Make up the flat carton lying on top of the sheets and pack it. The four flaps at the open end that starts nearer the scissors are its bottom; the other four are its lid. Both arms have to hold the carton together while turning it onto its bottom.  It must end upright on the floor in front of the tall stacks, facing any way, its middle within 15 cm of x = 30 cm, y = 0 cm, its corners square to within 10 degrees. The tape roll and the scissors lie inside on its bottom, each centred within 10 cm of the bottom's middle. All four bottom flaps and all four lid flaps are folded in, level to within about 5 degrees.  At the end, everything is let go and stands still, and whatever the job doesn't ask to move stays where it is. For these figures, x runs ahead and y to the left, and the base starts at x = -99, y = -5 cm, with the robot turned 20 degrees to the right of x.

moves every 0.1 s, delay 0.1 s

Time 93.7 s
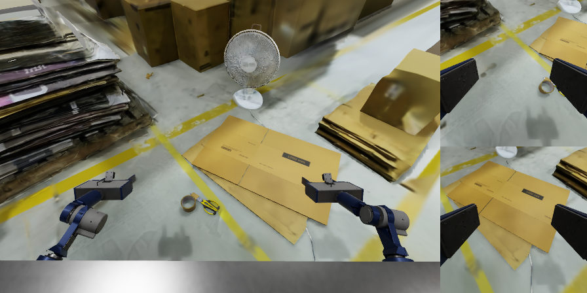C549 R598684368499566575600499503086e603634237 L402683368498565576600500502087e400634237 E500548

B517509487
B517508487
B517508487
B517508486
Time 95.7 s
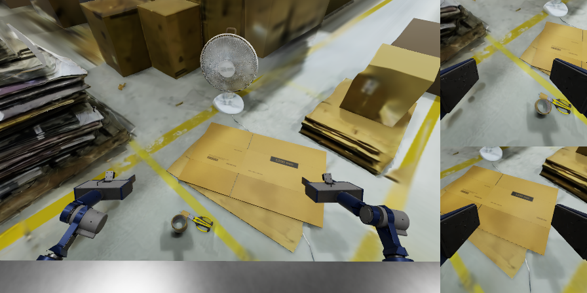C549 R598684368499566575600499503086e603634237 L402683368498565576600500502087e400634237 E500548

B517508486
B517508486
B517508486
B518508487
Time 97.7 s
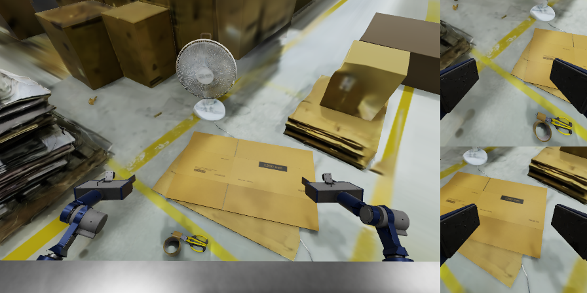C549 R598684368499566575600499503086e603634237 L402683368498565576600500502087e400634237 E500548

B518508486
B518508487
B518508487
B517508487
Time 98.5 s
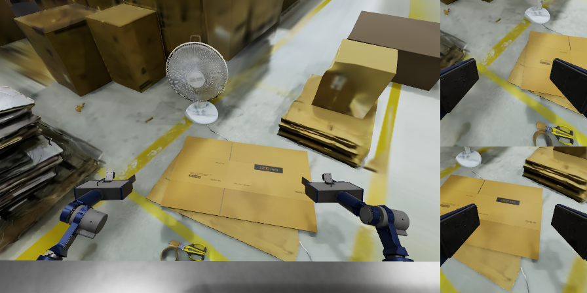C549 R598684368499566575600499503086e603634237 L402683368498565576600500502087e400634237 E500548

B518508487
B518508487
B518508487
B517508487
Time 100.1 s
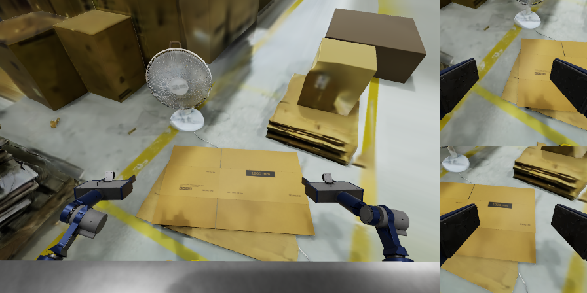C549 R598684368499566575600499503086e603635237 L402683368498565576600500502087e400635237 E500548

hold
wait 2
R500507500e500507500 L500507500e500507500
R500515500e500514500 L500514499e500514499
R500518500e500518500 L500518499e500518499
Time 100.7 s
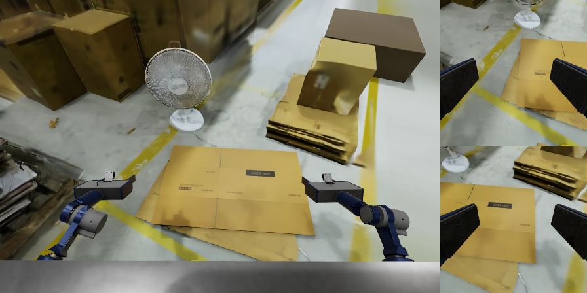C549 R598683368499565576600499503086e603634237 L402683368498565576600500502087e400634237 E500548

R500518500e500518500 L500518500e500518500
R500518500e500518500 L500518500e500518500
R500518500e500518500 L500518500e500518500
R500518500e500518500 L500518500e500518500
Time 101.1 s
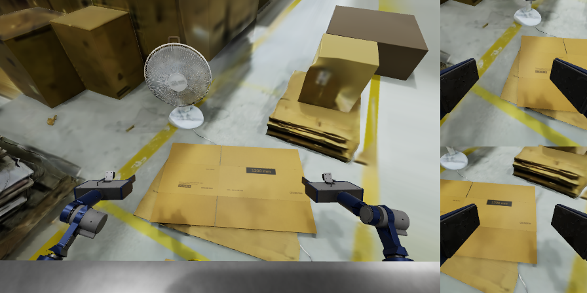C549 R598683368499565576600499503086e603634237 L402683368498565576600500502087e400634237 E500548

R500518500e500518500 L500518500e500517500
R500517500e500517500 L500518500e500517500
R500517500e500518500 L500517500e500518500
R500518500e500518500 L500517500e500518500
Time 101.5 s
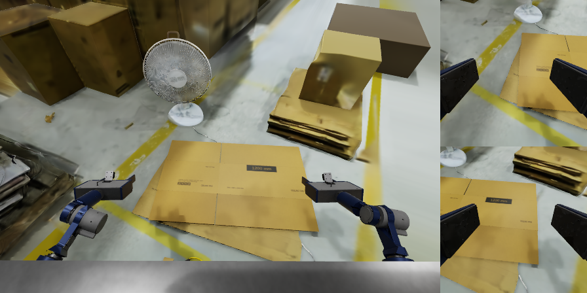C549 R598683368499566576600499503086e603634237 L402683368498565576600501502087e400634237 E500548

R500518500e500518500 L500518500e500518500
R500518500e500518500 L500518500e500518500
R500518500e500518500 L500518500e500518500
R500518500e500518500 L500518500e500518500
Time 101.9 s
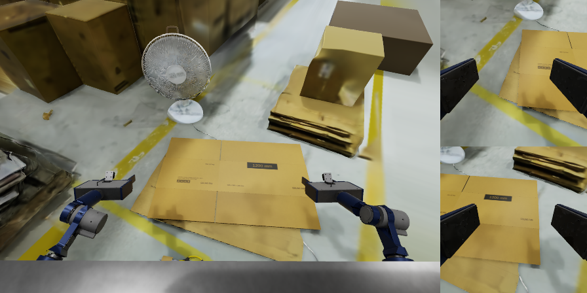C549 R598683368499566575600499503086e603634237 L402683368498565576600501503087e400634237 E500548

R500518500e500518500 L500518500e500518500
R500518500e500518500 L500518500e500517500
R500518500e500517500 L500518500e500517500
R500518500e500518500 L500518500e500518500
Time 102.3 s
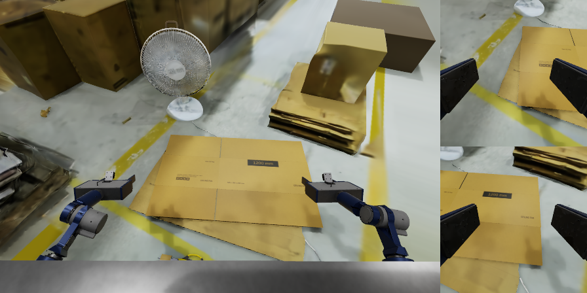C549 R598683368499566575600499503086e603634237 L402683368498565576600501503087e400635237 E500548

R500518500e500518500 L500518500e500518500
R500518500e500518500 L500518500e500518500
R500517500e500518500 L499517500e500518500
R500518500e500518500 L499518500e500518500
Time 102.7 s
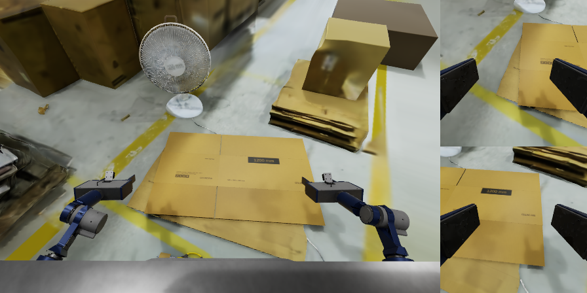C549 R598683368499566575600499503086e603634237 L402683368498565576600501503087e400634237 E500548

R500518500e500518500 L500518500e500518500
R500518500e500518500 L500518500e500518500
R500518500e500518500 L500518500e500518500
R500518500e500517500 L500518500e500517500
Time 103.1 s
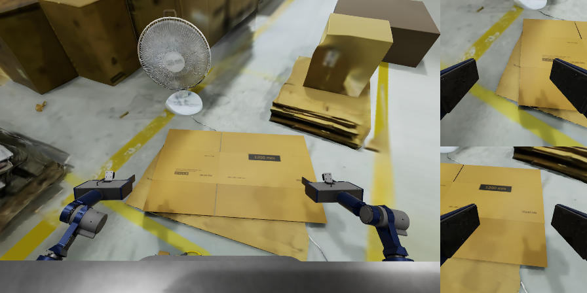C549 R598683368499566575600499503086e603634237 L402683368498565576600501503087e400634237 E500548

R500518500e500517500 L500518500e500517500
R500517500e500518500 L500518500e500518500
R500518500e500518500 L500518500e500518500
R500518500e500518500 L500518500e500518500
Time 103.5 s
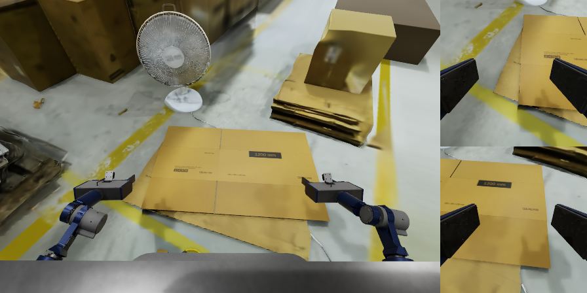C549 R598684368499566575600499503086e603634237 L402683368498565576600501503087e400634237 E500548

R500518500e500518500 L500517500e500518500
R500518500e500518500 L500518500e500518500
R500518500e500518500 L500518500e500518500
R500518500e500518500 L500518500e500518500
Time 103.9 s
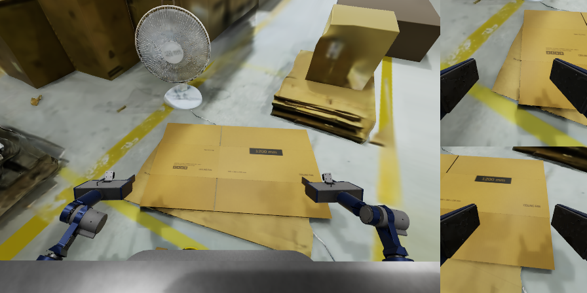C549 R598684368499566575600499503086e603634237 L402683368498565576600501503087e400634237 E500548

R500518500e500518500 L500518500e500518500
R500512500e500512500 L500512500e500512500
R500505500e500506500 L500506500e500506500
R500503500e500503500 L500503500e500503500
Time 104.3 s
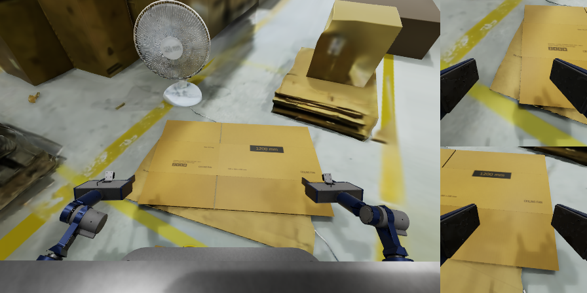C549 R598684368499566575600499503086e603634237 L402683368498566575600501503087e400634237 E500548

R500503500e500504500 L500503500e500504500
R499502500e500505500 L500503500e499505500
R500503500e501506500 L500503500e499506500
R500504500e500505500 L500503500e500505500
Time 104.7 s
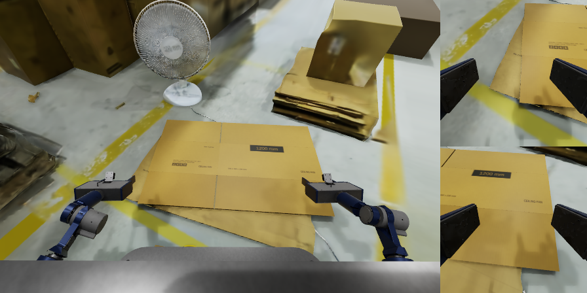C549 R598684368499566575600499503086e603634237 L402684368498566575600501503087e400634237 E500548

R500503500e500504500 L500503500e500504500
R500503500e500504500 L500503500e500504500
R500503500e500505500 L500503499e500505500
R500502500e501506500 L500503500e500506500
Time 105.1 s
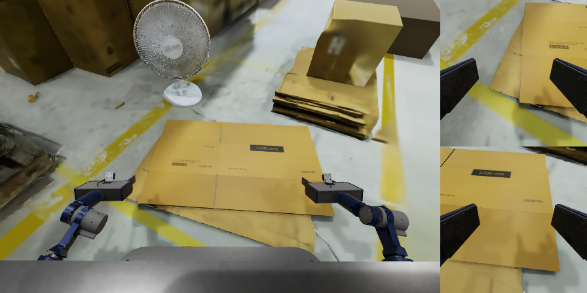C549 R598684368499566575600499503086e603634237 L402684368498566575600501503087e400634237 E500548

R500504500e501505500 L500504500e500505500
R500503500e500504500 L500503500e500504500
R500503500e500505500 L500503500e499505500
R500503500e500506500 L500503500e499506500
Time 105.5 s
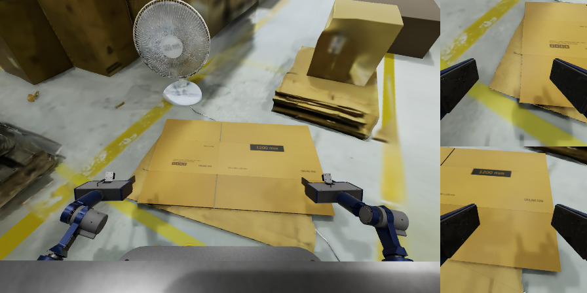C549 R598684368499566575600499503086e603634237 L402684368498566575600501503087e400634237 E500548

R500503500e500504500 L500502500e500503500
Re500501500 Le500501500
Re500501500 Le500501500
Re500501500 Le500501500
Re500501500 Le500501500
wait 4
L501506498499497495460
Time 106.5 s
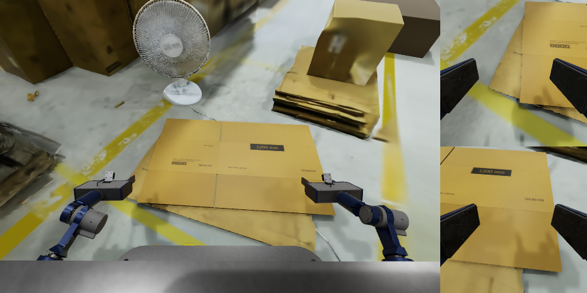C549 R598684368498566575600499503086e603634237 L402684368498566575600501503087e401634237 E500548

L503512496498493489460
L504519493497489483472
L506524491497486478485
L507526490497484475493
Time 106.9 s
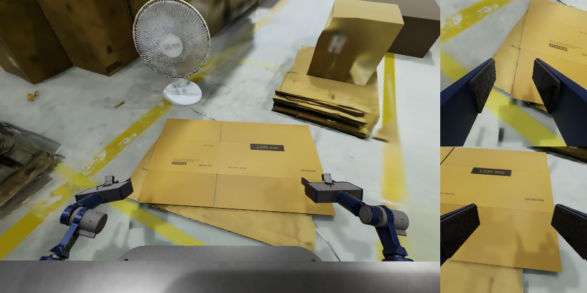C549 R598684368498566575600499503086e603634237 L403691366502568573596478518039e404635237 E500548

L507527490496484474500
L507528490496484473500
L507528490496484473500
L507528490496483473500
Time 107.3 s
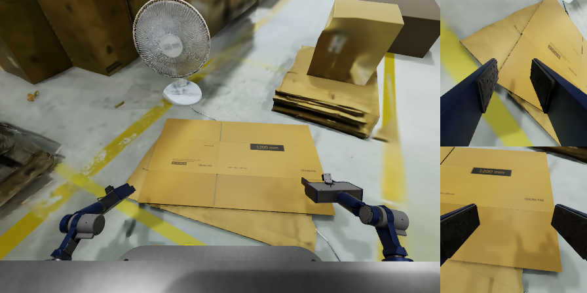C549 R598684368498566575600499503086e603634237 L406701362511570571576448539038e407635236 E500548

L507527490496483473500
L507526490496484475500
L506525491496485476500
L504518494498489482500
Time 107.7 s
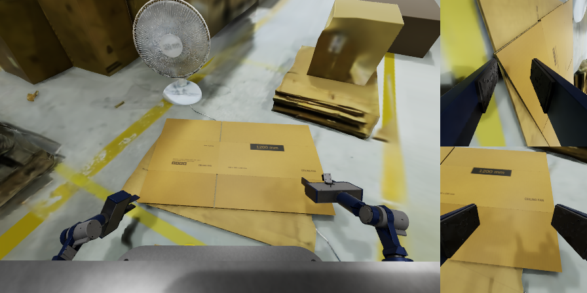C549 R598684368498566575600499503086e603634237 L409713357521568570539428558038e407635236 E500548

L502514495498491487500
L501507497499495493500
hold
hold
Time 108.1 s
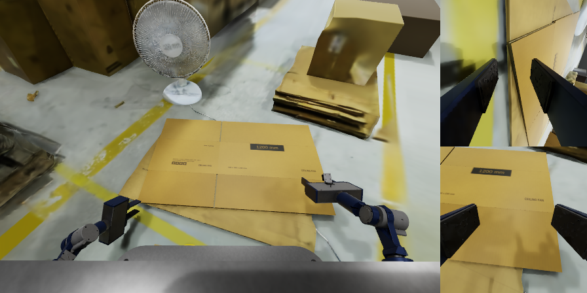C549 R598684368498566575600499503086e603634237 L410718355524566571520425563038e404634236 E500548

hold
hold
L500508506
L500516511
L499517513
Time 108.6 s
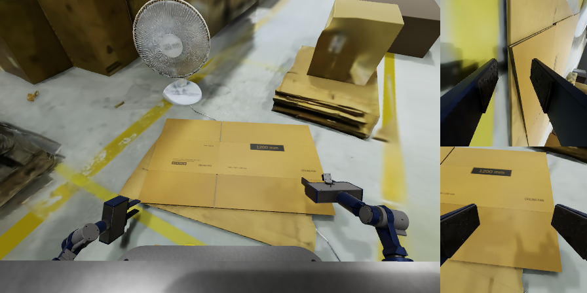C549 R598684368498566575600499503086e603634237 L409720356524566571520425563038e403634238 E500548

L499516514
L500509515
L500502516
L501500516
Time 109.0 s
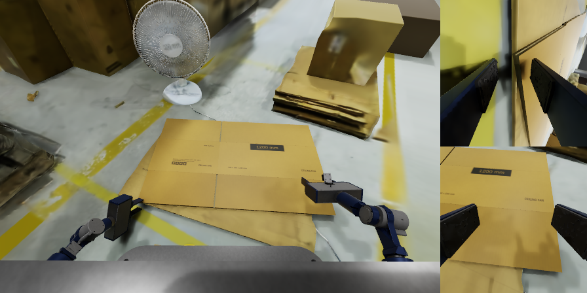C549 R598684368498566575600499503086e603634237 L410725363524566571520425563038e399633248 E500548

L501500515
L499502507500500500484
L498505499500500500484
L499504497500500500472
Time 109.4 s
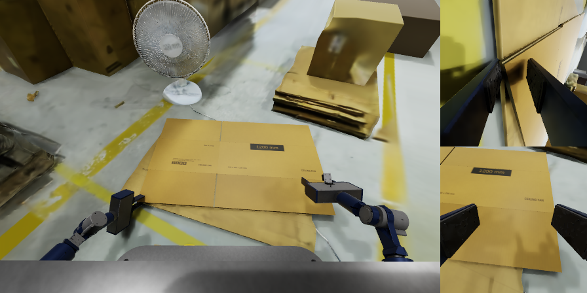C549 R598684368498566575600499503086e603634237 L410726366524566571520425563026e398632253 E500548

L499501499500500500476
L500500500500500500479
L500501500500500500479
L500501500500500500480
hold
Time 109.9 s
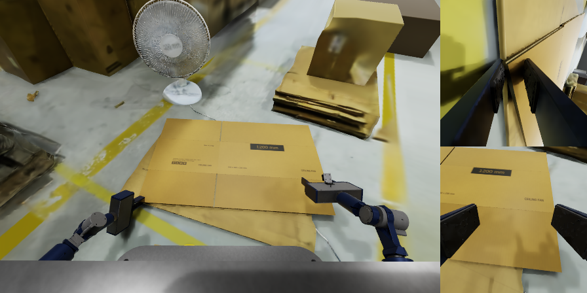C549 R598684368498566575600499503086e603634237 L410726366524566571520425563021e397632253 E500548

hold
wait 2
R505501497496503503460 L500495500497500500490
R509502494492507506460 L500490500494500500490
R521503487497512513479 L499488500491501501490
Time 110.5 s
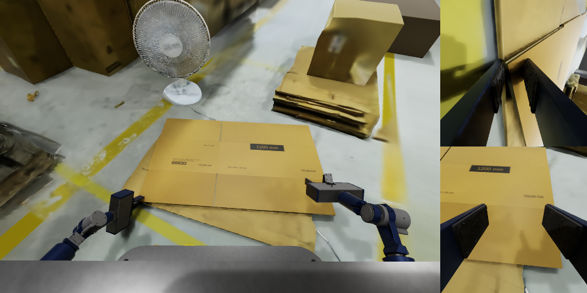C549 R599685367499570571600504498051e603634237 L410724366524569569520427566021e400632253 E500548

R532504481502516519492 L500485501488501501490
R536507477503518520500 L500482503487500502490
R535506478503518520500 L500480504487500502490
R535505478503517520500 L500479507486501501490
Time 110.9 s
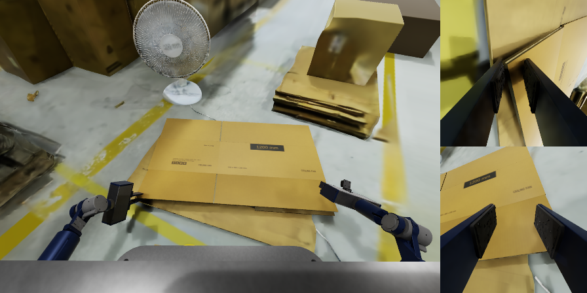C549 R613685359497566575591533474044e604634230 L410717367523581554520441578021e407631259 E500548

R535505478503517520500 L500478508484501501490
R536505478503518521500 L500477510484500502490
R536505478503518521500 L500477511484500502490
R536505478503518520500 L500480511486501501490
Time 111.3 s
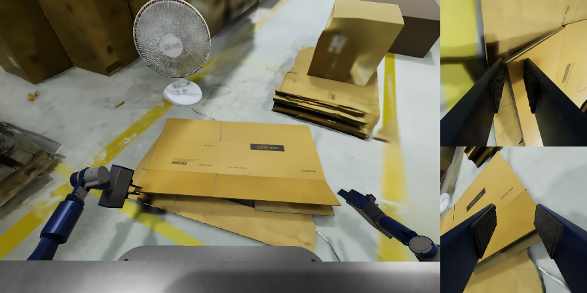C549 R628687349498562578566560455044e606633221 L410708370522592533521463590021e407625274 E500548

R535506479503517520500 L500481513489501501490
R535505479504517521500 L500488508494501501490
R536505478504518521500 L500496503
R535505478503518520500 L500507497505500499490
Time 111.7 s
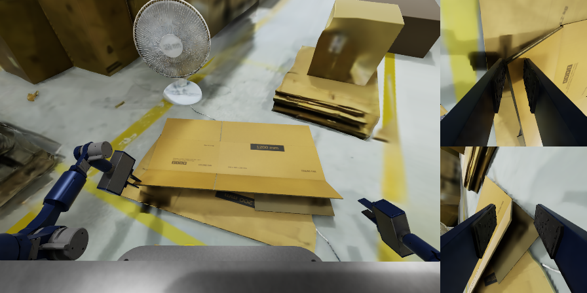C549 R644689341501557582531578445044e606632217 L410703373521595522522473594020e406620283 E500548

R536505478503518520500 L500513493510500499490
R535505478503518521500 L500521488514500499490
R535505479503518521500 L500524488516500499490
R528504483503514516500 L499525488516500499490
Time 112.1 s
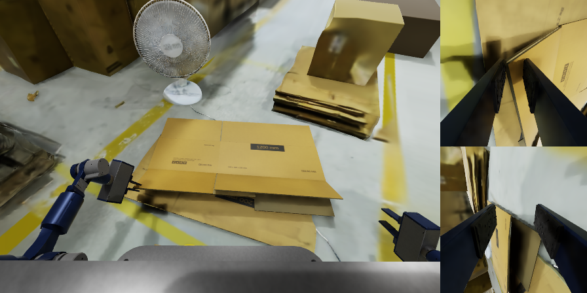C549 R658691332506555583496583445044e606632216 L410708371522590538522457588020e407626272 E500548

R521503488502510512500 L500524490515500499490
R511502493501505506500 L500524491515500499490
R503500498 L500523493514500499490
L500521495512500499490
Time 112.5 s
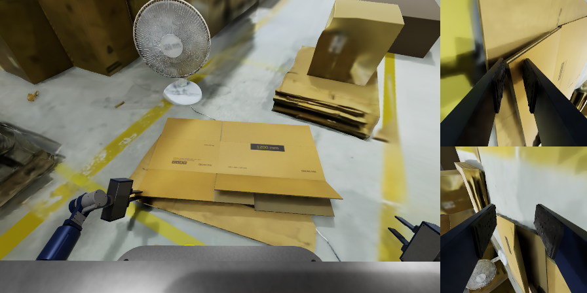C549 R664693327508555583476582449044e607632216 L409719368524576561521435573019e406632257 E500548

L500519496511500499490
L500516497510499499490
L499513498508499500490
L499507498504500500490
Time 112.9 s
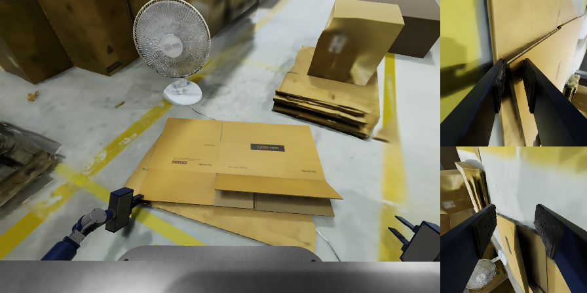C549 R665693327508554583476582449044e607632216 L409725367524565572519424562019e400633253 E500548

L499503499
L500500500500500500490 B500500500
L500500500500500500490
L501503499
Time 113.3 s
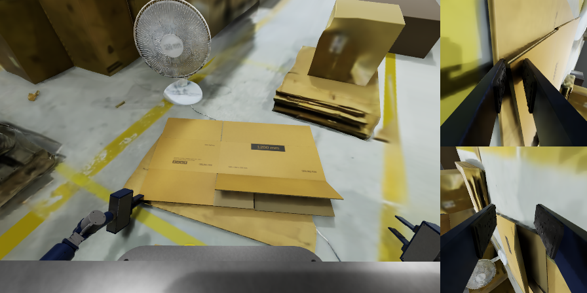C549 R665693327508554583476582449044e607632216 L409724368524564573518423562018e398632252 E500548

L500502499
hold
hold
L499501496
R500500501 L497501492
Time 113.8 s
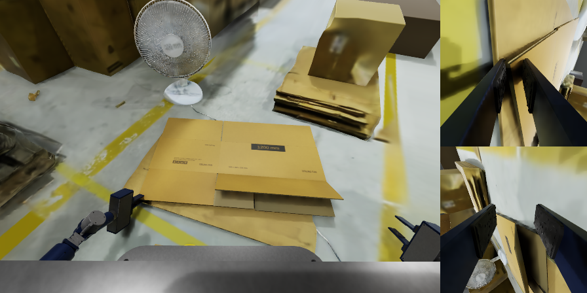C549 R665693327508554583476582449044e607632216 L409724368524564573518423562018e398632252 E500548

L498504493
L499508496
L499506498500501501514
L499502499500500501507
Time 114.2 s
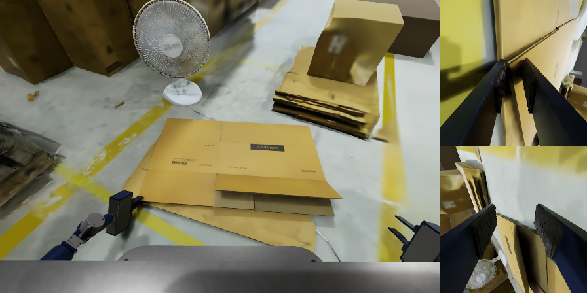C549 R665693327508554583476582449044e607632216 L409726366524564573519423561024e396632251 E500548

L499501498
hold
hold
hold
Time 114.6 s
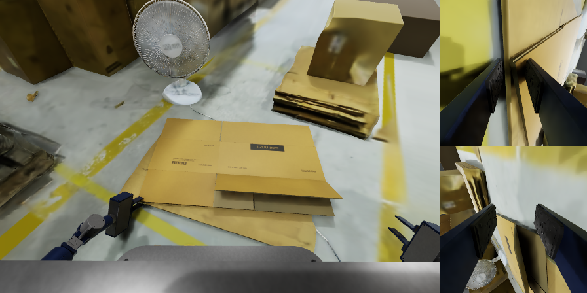C549 R665693327508554583476582449044e607632216 L409726365523565572520424562026e396633250 E500548

hold
L497499492500500500505
L494497483500500500505
L497485477499501500508
L502472476499501500506
